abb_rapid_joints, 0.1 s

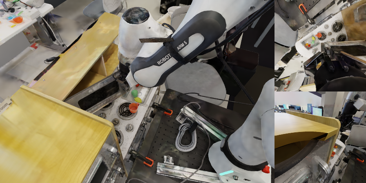R joints 4 -1 -13 -147 -15 158 32, 493 -81 370, 18 -10 -98, 47 88 -1, 22. Camera 240 315 922, 27 -53 -80, -89 -45 -1
MoveAbsJ [4.2,-0.7,-13.5,-147.0,-14.8,158.1,31.8], vmax, fine, tool0;
g_MoveTo 22.2;

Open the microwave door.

MoveAbsJ [5.0,-7.8,-10.1,-154.6,-22.2,156.5,51.1], vmax, fine, tool0;
g_MoveTo 0.2;
